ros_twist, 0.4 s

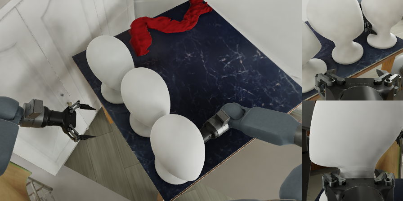R 283 -133 70, -3 100 -3, 100 3 -2, 87. L 536 33 118, -33 -74 -59, -87 48 -11, 102. Camera 135 55 938, 39 -26 -88, -55 -83 0

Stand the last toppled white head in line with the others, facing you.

right_twist: {linear: {x: 0.000, y: 0.000, z: -0.003}, angular: {x: -0.01, y: -0.01, z: 0.00}}
right_gripper: {position: 0.103}
left_twist: {linear: {x: 0.000, y: 0.000, z: 0.000}, angular: {x: 0.00, y: 0.00, z: 0.00}}
left_gripper: {position: 0.103}
